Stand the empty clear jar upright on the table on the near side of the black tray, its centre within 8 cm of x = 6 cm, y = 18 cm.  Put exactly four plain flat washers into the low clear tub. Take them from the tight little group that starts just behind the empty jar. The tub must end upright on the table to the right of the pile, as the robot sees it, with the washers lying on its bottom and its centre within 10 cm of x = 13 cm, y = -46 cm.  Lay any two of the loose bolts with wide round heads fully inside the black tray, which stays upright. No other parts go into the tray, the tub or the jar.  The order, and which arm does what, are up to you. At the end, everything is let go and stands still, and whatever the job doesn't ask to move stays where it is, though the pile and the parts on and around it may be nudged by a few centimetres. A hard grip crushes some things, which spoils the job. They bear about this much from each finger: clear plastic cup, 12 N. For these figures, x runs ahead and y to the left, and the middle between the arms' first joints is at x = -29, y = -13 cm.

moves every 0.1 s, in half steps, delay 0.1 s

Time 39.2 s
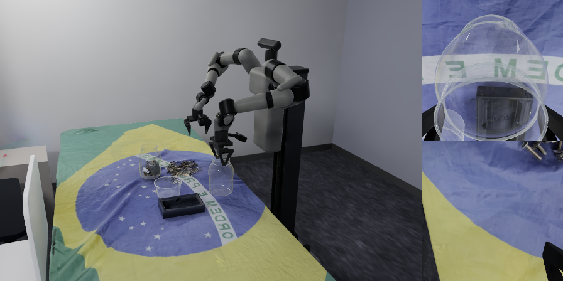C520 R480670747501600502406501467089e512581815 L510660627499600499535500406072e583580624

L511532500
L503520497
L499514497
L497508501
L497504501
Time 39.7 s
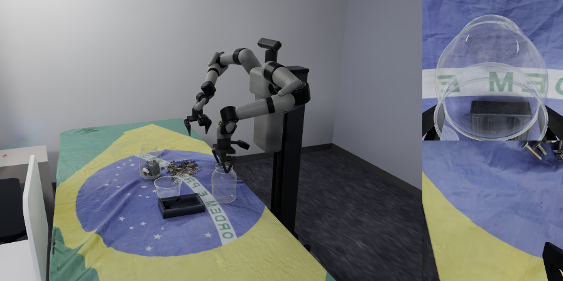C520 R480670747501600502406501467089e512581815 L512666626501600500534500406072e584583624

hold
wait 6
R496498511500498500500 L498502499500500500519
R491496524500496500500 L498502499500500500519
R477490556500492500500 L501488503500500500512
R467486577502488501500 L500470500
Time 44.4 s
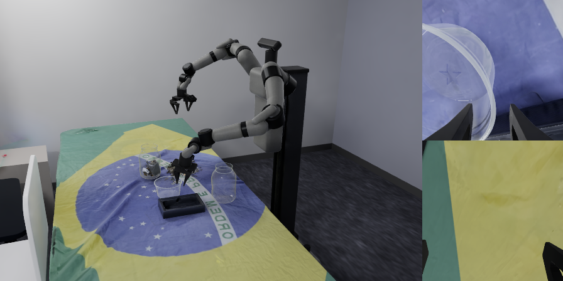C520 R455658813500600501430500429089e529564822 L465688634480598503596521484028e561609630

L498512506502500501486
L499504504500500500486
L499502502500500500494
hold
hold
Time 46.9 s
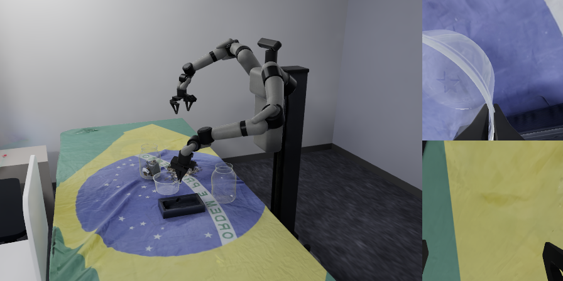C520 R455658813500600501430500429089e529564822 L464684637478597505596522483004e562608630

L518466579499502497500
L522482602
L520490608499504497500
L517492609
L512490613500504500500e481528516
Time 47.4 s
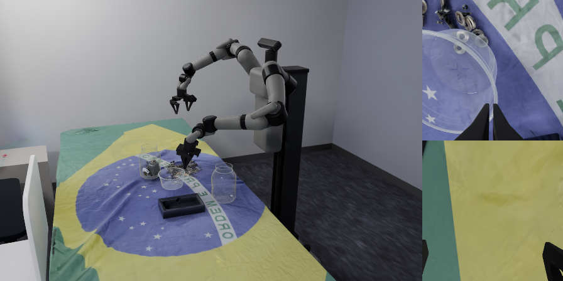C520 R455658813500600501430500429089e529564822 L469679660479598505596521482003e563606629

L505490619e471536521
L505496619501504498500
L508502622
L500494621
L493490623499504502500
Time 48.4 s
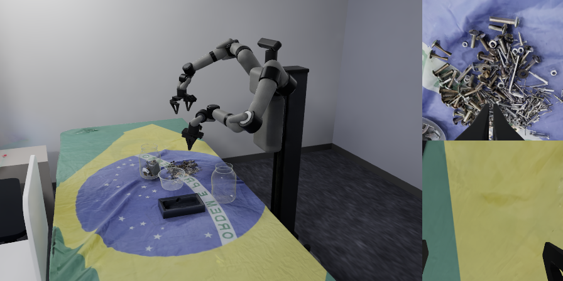C520 R455658813500600501430500429089e529564822 L470680719480598505595521478003e540620652

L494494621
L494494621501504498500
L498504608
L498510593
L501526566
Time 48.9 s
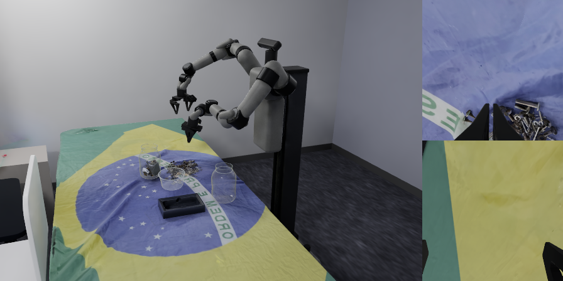C520 R455658813500600501430500429089e529564822 L468680747480598506594521475003e529624673

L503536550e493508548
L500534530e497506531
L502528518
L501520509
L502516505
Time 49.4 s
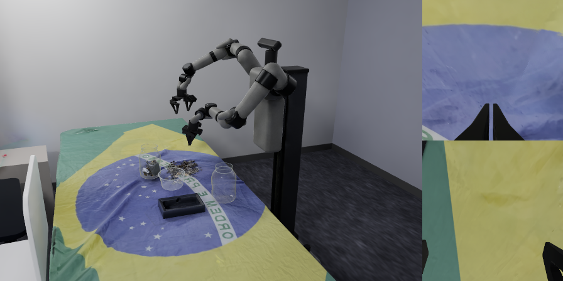C520 R455658813500600501430500429089e529564822 L469689755481598506595520476003e527626683

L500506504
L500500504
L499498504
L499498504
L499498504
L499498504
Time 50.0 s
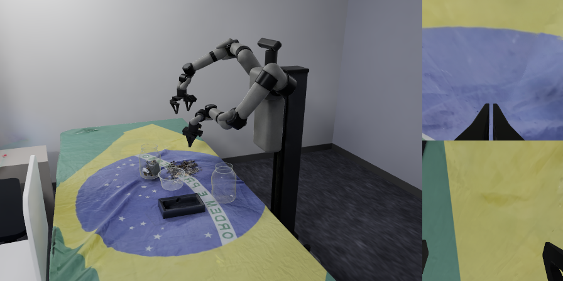C520 R455658813500600501430500429089e529564822 L469690755481598506595520476003e528627683

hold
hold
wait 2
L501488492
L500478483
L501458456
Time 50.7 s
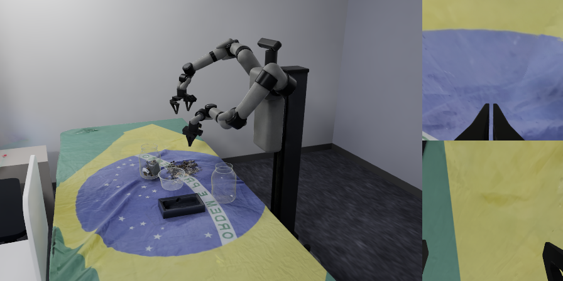C520 R455658813500600501430500429089e529564822 L469689756480598507594521475003e528626682

L503448429
L499448397496494499505
L501456381496494499505
L503478369498492495505
L503494365498492495500
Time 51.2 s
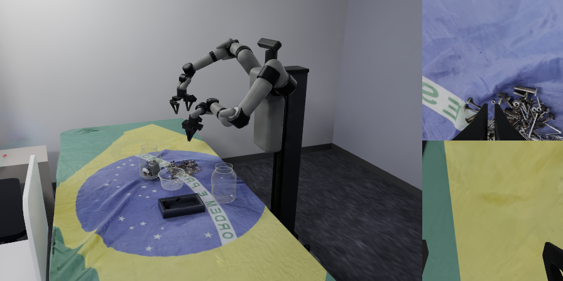C520 R455658813500600501430500429089e529564822 L469675738478597507594523475005e531620665

L507504366497494497506
L508506369497494497505e556472416
L503504369499494497506e560472424
L502502368
L503502371498494499506
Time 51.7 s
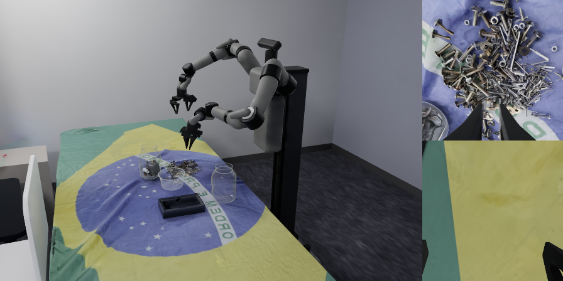C520 R455658813500600501430500429089e529564822 L469675707480598506595521477013e544614644

L510508374499492497500
L511508376501494498506
L508506373501494498500
L510506376499494497506
L508506379499494497500
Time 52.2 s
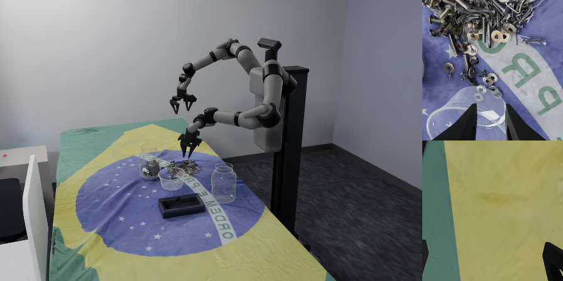C520 R455658813500600501430500429089e529564822 L469675677479598505596522480022e558608632

L508512396499494497500
L506516415499494497500
L506520455e515512495
L501522479e508518501
L505518493
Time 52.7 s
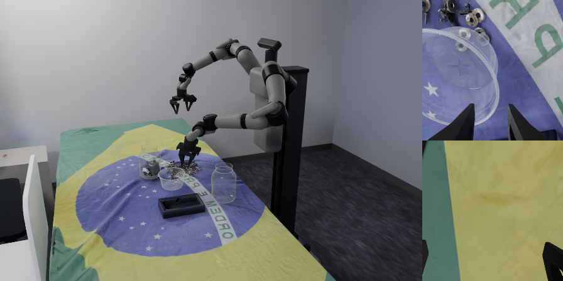C520 R455658813500600501430500429089e529564822 L469678657479598504596521483025e564605629

L505508498
hold
hold
L499508497
L498518495
L496530494
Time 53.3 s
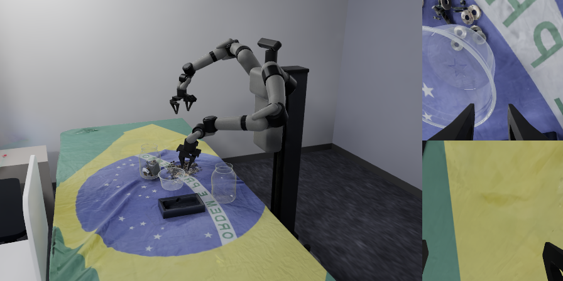C520 R455658813500600501430500429089e529564822 L469680656480598504596520483025e564607629

L491536495
L491536501
L492534504
L492524504
L495520502
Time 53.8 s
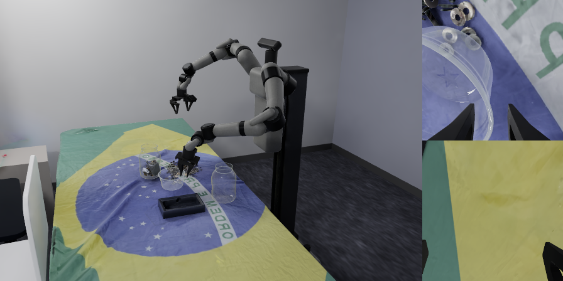C520 R455658813500600501430500429089e529564822 L468689655481598504597520483025e562611631

L496508500501500503489
L497502501501500503489
L499498497500500500494
L500498496
hold
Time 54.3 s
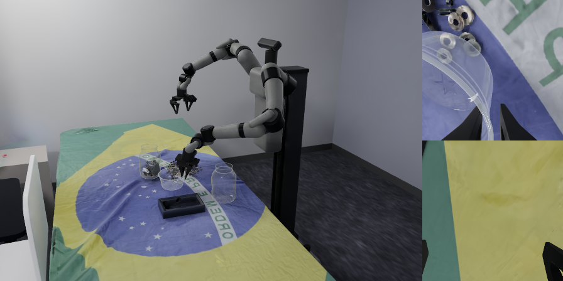C520 R455658813500600501430500429089e529564822 L467691656480598504596521483014e561613632

L499498497
L499498497500498500493
L499500497500498500493
hold
hold
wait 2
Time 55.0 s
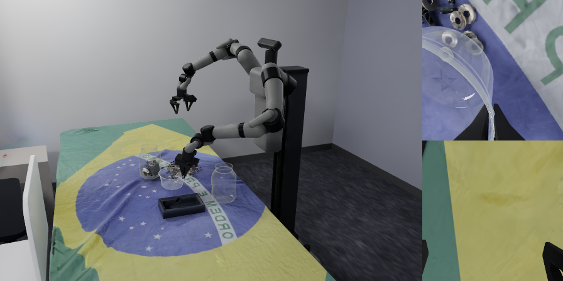C520 R455658813500600501430500429089e529564822 L467690656480598504596521483004e561613632

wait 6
L500496500
L498490499
L496486499
L497484497
L497478497
L496472499
L507460511
L513450522
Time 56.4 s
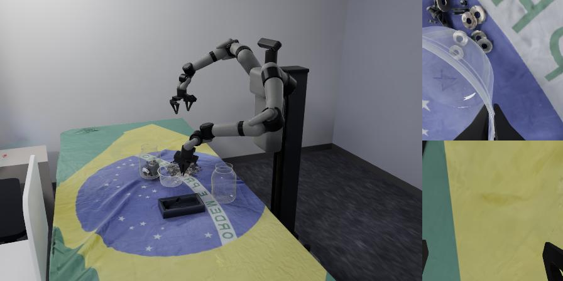C520 R455658813500600501430500429089e529564822 L466686656479598505596521484004e561612631

L522454557498504499500
L528468585498506499500
L528484608499510497500
L519494611500508500500
L506492622501508503500
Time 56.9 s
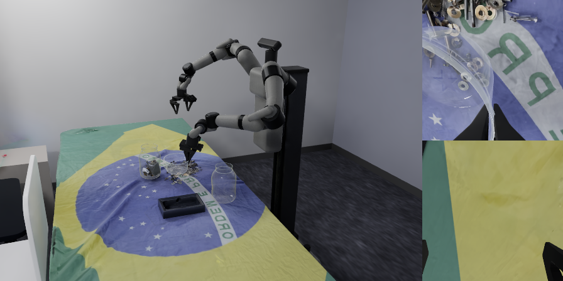C520 R455658813500600501430500429089e529564822 L472679674480598504596520481004e560610632

L500492626500506500500
L496492626e443542551
L492492627e440540559
L492500625502504501500
L499504625501506498500
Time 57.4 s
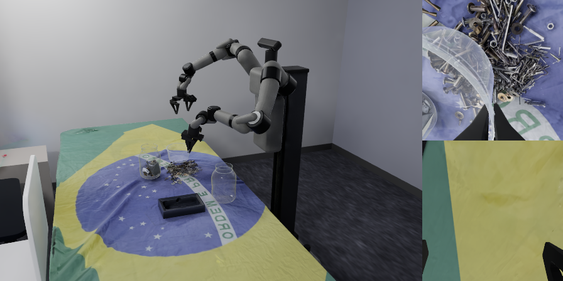C520 R455658813500600501430500429089e529564822 L471678705479598505595521479004e547619644

L492496625
L490494626
L490494626501506503500
L492496627502506501500
L497504612e457496588
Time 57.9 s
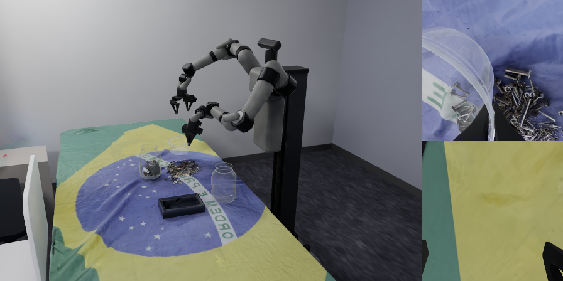C520 R455658813500600501430500429089e529564822 L469679735479598505595521477004e533624664

L499512600e466494581
L497524571
L495530554
L503536533
L504534518
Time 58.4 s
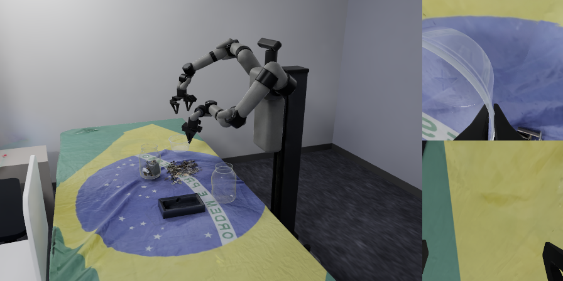C520 R455658813500600501430500429089e529564822 L469685754481598506595520477004e527625681

L500522513
L501518509499506502500
L502510507499506504500
L500502504
L500498504
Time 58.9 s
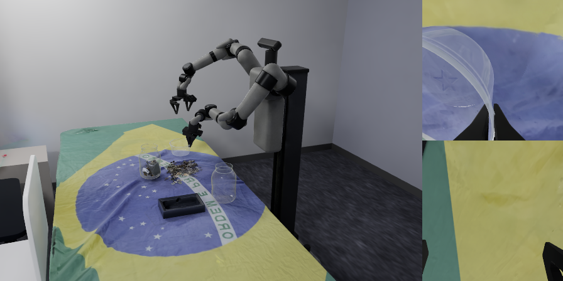C520 R455658813500600501430500429089e529564822 L469690755481598505595520476004e528628683

L499498504
hold
hold
hold
hold
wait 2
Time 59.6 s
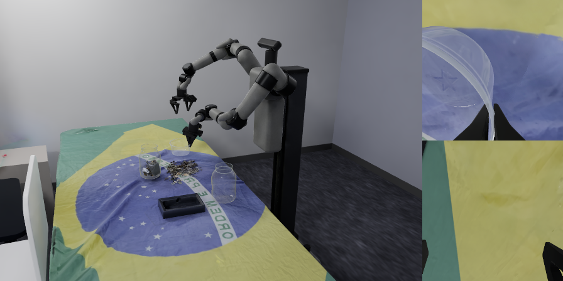C520 R455658813500600501430500429089e529564822 L469690755480598505595521475004e528628683

L500500500500500500522
L500500500500500500522
L500500500500500500512
hold
hold
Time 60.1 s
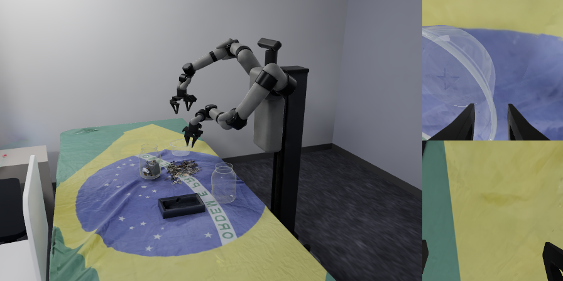C520 R455658813500600501430500429089e529564822 L469690755480598505595521475025e528627683

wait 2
L503486499
L505474498
L509454488
L512446474
L501468445498494493500
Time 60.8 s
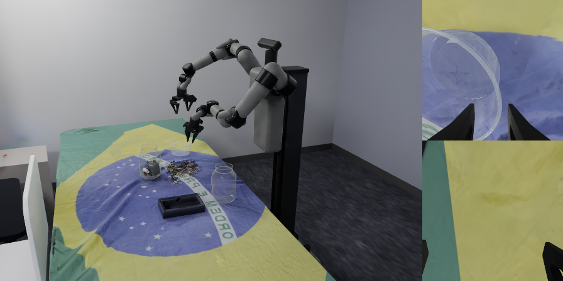C520 R455658813500600501430500429089e529564822 L470683757478597507594523474025e527625681

L490494424497490490500
L481518389494486487500
L483526379497488486500e517482430
L477522372496488488500e520480428
L471520370495488490500
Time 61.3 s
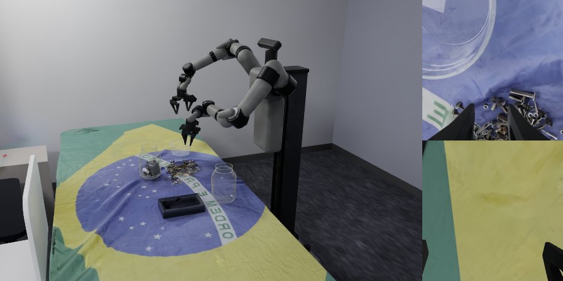C520 R455658813500600501430500429089e529564822 L466682736486599505597515480025e529621668

L474520373497488490495
L480522375498488489495
L478522375498488489500
L476520374498488489500
L478522375498488489500
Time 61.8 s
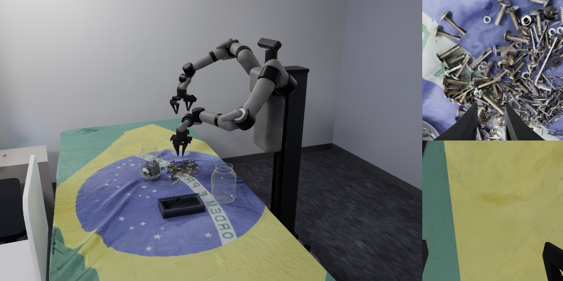C520 R455658813500600501430500429089e529564822 L459686707493600503599508488020e534619656

L481520378498488489500
L485522401497490490500
L487524419499490491500e496486494
L495524456500494494500e496490500
L496518477
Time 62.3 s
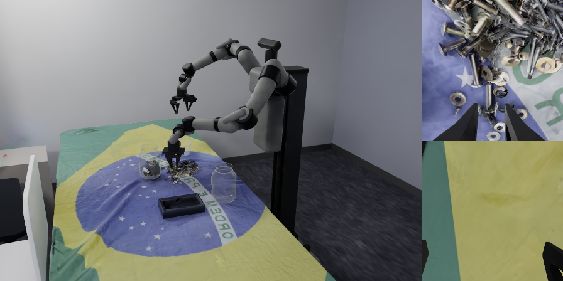C520 R455658813500600501430500429089e529564822 L454693682501600500600499497020e536616651

L496506500
L497500503
hold
hold
hold
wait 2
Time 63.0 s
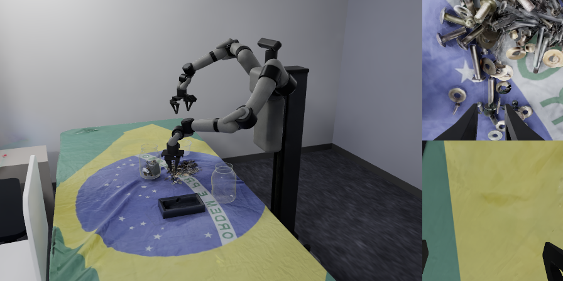C520 R455658813500600501430500429089e529564822 L453693681500600500600500496020e536616652

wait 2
L505508493500508500500
L510514491500514500500
L514520486498514499500
L514524484498510499500
L510524491498506499500
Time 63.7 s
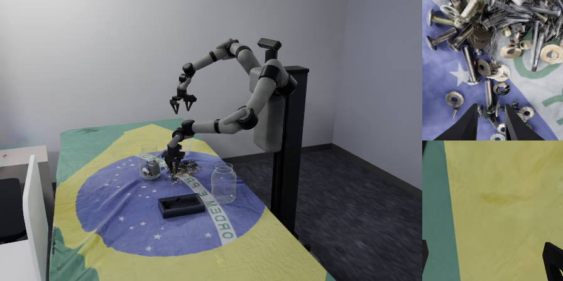C520 R455658813500600501430500429089e529564822 L454696680499600501599501488020e536616651

L508524496
L504514500501500498485
L503506503501502498485
L502502505
L502502505
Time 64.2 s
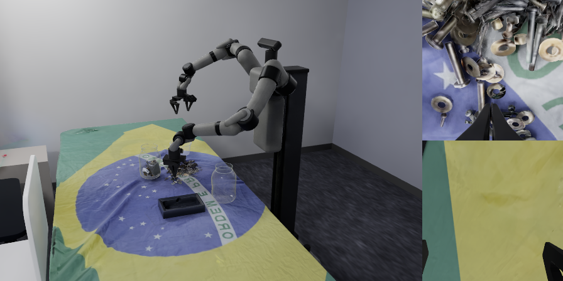C520 R455658813500600501430500429089e529564822 L455699678500600500599500487002e537617651

L500500504
L502502505
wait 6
L500496500
L500492500
L498486499
L500484496
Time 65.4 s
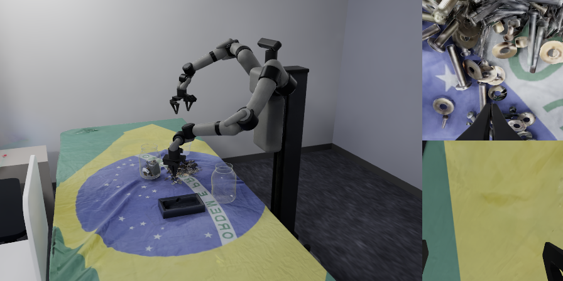C520 R455658813500600501430500429089e529564822 L455699679500600500599500486002e537617651

L498476495
L495472490
L497464508500500504500
L499458525502502507500
L499458561502506507500
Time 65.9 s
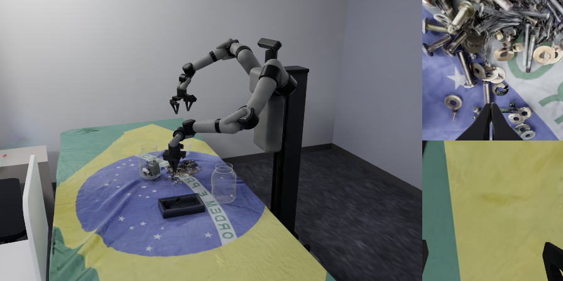C520 R455658813500600501430500429089e529564822 L455693682498600502599502483002e537616650

L496462581501506509500
L496470603502508511500
L493472617504510512500
L492474614504508512500
L493476612504508512500
